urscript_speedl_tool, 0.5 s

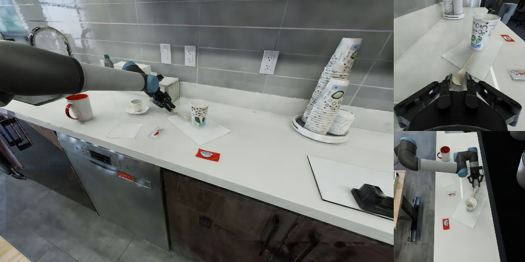R -130 354 796, 74 64 -22, -27 -1 -96, 34. Camera 385, 2 53 85, 100 -3 0

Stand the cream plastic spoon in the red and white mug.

speedl(in_tool([0.001, 0.000, -0.003, 0.00, 0.00, 0.00]), a=5)
rq_move(255)
